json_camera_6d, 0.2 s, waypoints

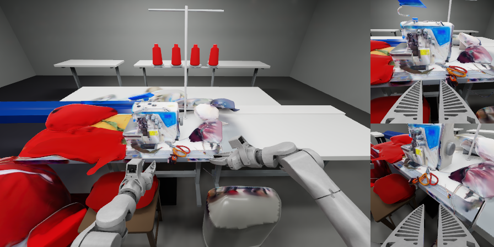R 147 179 763, -57 21 79, 70 -38 61, 31. L -173 189 705, 3 -19 98, 100 3 -3, 39. Base. Camera 651, 1 -84 -54
{"right": {"position": [0.147, 0.179, 0.763], "rotation": [-0.432, -0.899, -0.071, 0.696, -0.383, 0.608], "gripper": 0.031}, "left": {"position": [-0.173, 0.189, 0.705], "rotation": [0.025, -0.982, -0.188, 0.999, 0.031, -0.026], "gripper": 0.039}, "base": [0.000, 0.000, 0.000]}

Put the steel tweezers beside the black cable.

{"right": {"position": [0.147, 0.179, 0.763], "rotation": [-0.432, -0.899, -0.072, 0.696, -0.383, 0.607], "gripper": 0.031}, "left": {"position": [-0.173, 0.189, 0.705], "rotation": [0.025, -0.982, -0.188, 0.999, 0.031, -0.026], "gripper": 0.038}, "base": [0.010, 0.001, 0.001]}
